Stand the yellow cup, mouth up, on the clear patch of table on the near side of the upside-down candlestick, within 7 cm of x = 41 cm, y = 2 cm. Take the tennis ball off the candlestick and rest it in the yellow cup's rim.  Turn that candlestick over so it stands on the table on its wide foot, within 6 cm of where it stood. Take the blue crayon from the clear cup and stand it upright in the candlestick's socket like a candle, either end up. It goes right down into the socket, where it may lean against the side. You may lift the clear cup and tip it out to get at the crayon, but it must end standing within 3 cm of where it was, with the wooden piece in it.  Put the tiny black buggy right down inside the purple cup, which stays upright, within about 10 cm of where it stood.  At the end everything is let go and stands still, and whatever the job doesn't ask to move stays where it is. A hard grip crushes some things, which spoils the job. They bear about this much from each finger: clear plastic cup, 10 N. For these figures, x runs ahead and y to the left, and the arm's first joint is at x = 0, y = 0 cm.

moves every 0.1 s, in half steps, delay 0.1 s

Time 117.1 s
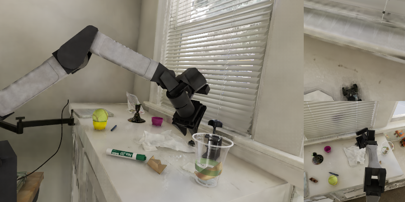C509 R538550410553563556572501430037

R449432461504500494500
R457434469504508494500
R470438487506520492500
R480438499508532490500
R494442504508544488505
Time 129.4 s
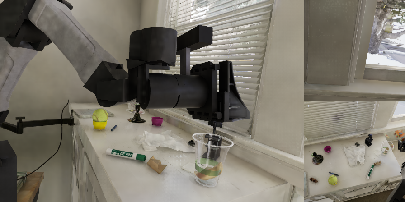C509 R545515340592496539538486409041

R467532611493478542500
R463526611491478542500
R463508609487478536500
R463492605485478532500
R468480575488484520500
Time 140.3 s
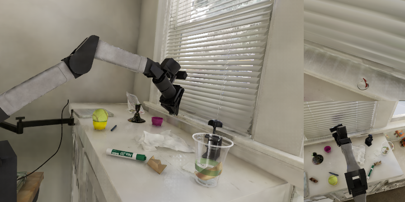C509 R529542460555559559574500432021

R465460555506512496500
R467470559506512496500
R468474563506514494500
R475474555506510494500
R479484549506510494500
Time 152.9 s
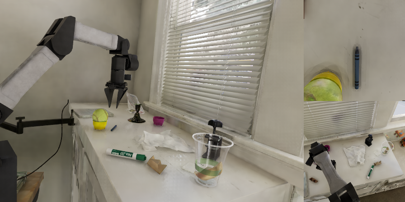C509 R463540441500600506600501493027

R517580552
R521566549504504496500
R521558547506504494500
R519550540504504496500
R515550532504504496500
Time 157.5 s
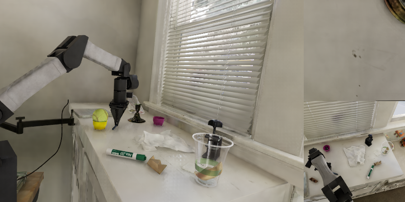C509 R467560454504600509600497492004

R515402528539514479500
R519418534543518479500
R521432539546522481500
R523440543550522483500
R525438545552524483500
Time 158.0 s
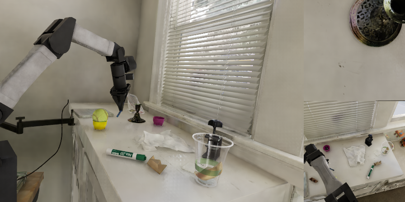C509 R470544461520592533597485482004

R529432549554522481500
R531426553559522479500
R531426553558522481500
R529426553558520481500
R529426553560518482500
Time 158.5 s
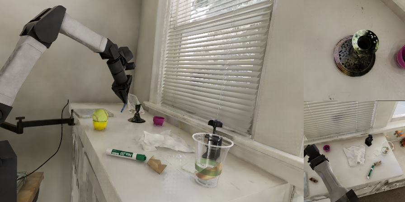C509 R474537469534577554593482467004

R527428551560518482500
R525428551560516482500
R525424553562516482500
R525422553562514482500
R525418549562514482500
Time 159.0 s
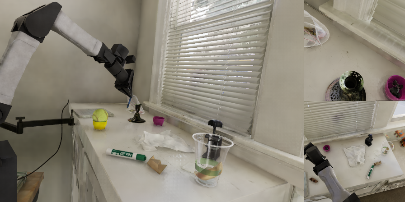C509 R479530478548552571587485453004

R525418547563514480500
R525418543563514480500
R523424543563512480500
R521434543560512482500
R517466538550510485500
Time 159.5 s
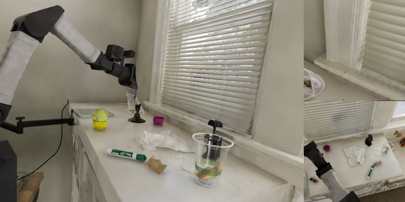C509 R484515487557512581582494443004

R515504530538508491500
R509532520524506499500
R506542510514506502500
R504536506508506504500
R502536504504504504500
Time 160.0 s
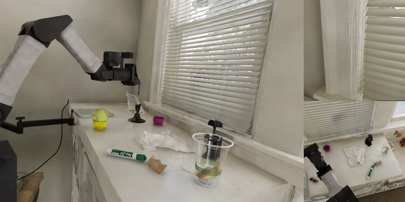C509 R487513491559494580581499441004

R500544504502504506500
R500552504498504508500
R500556502496504508500
R500552502496504510500
R498546502496504510500
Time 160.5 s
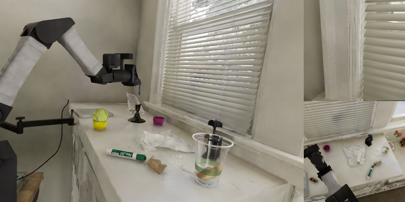C509 R487513492559490580580499441004

R498544502494504510500
R498546502494504510500
R498544500494502508500
R500534500494502506500
R502518498
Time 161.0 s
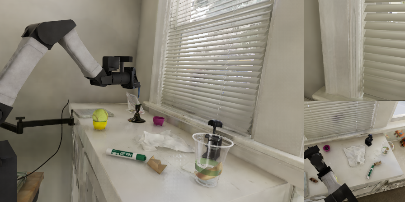C509 R486518492560493580580501440004

hold
R500494500
R500496500
R500494500
R500496500
R500496500
R500496500
R500496500
R500496500
R500496500
R500504502
R500510502
R502520504
R502532504
R502544504
R502550504
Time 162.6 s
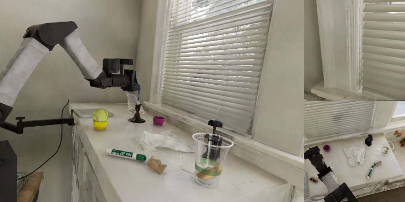C509 R487522492561496579579501439004

R500538502
R500530500
R500522500506500496500
R500520502506500496500
R498524500506500496500
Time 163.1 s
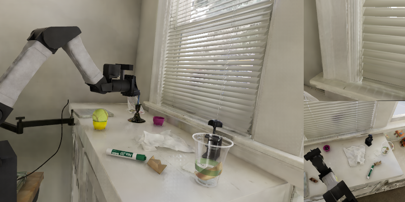C509 R487527492561496579579501439004

R498526500
R498526500
R498524500
R498516500
R498512500
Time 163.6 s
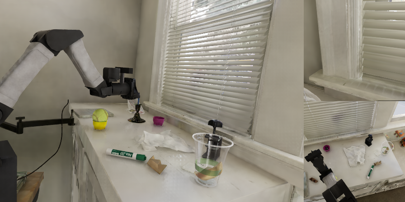C509 R487530492561496579579501439004

R498508500
R498508498
R498510498
R498510498
R498510500
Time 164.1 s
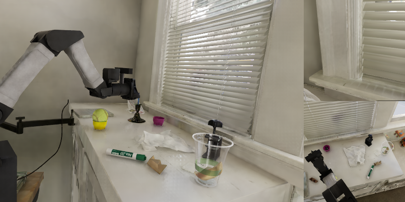C509 R487531492561495579579501439004

R500506500
hold
R500496500
hold
hold
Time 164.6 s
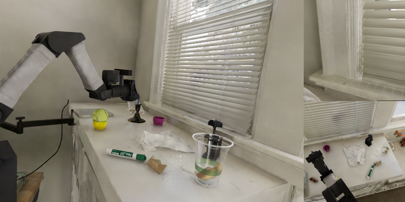C509 R487532492561494579579501439004

hold
hold
R500502500498500502519
R500502500498500502519
R500502500498500502513
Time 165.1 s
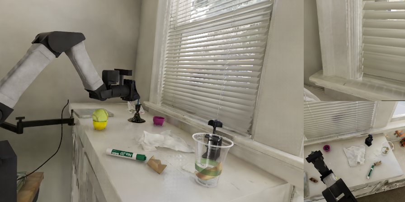C509 R487531492561493579579501439018

hold
hold
hold
hold
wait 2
R498486498500500498500
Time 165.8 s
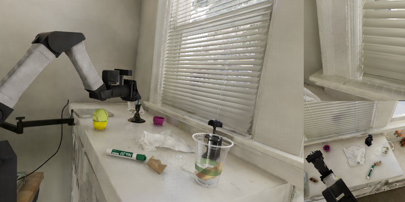C509 R487532492561494579579501439024

R498468498504500496500
R492448490508500494500
R486428482510500492500
R471414463510500490510
R461402451512500490510
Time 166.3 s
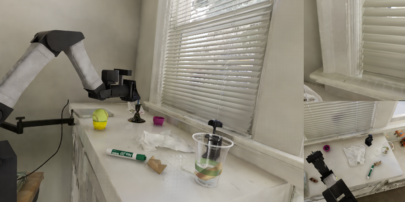C509 R486531491561495579579501439026

R459408447512500490515
R463424453510500490508
R469442461510500492505
R475452467508500492500
R483454476508500492500
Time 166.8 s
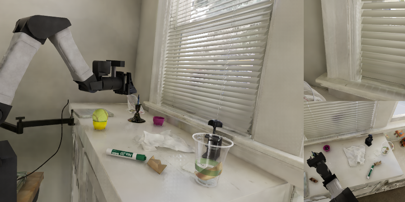C509 R479524481561494579579501439043

R485446480510500490506
R484444482512500490506
R484446482510500490500
R484448482510500490500
R486448482510500490500
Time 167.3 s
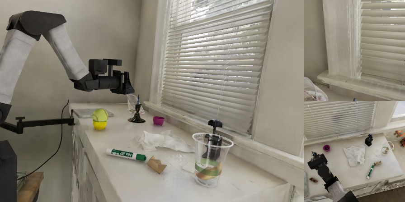C509 R476522478561494579579501439049

R484448482510500490500
R488450486510500490500
R492454490510500490500
R494456494510500492500
R496458494510500492500
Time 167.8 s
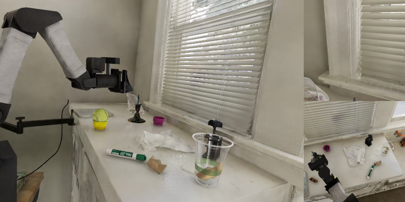C509 R475521477561494579579501439049

R496458494510500492500
R496458494510500492500
R496460496510500492500
R498468498508500492500
R498480498506500496500
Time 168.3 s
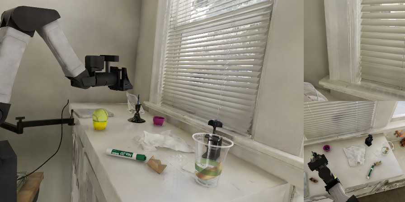C509 R475517476561490579579501439049

R500494500
hold
hold
hold
hold
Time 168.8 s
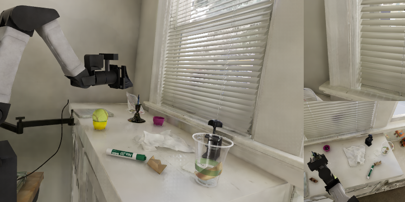C509 R474515476560488579579501439049

hold
hold
hold
hold
hold
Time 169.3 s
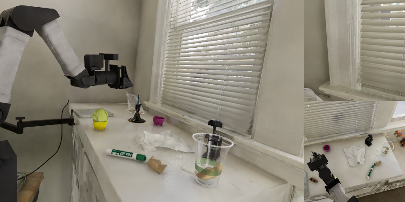C509 R474515476560488579579501439049

hold
hold
hold
hold
hold
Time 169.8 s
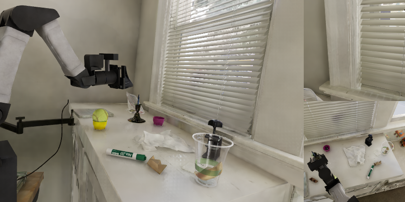C509 R474515476560488579579501439049

done
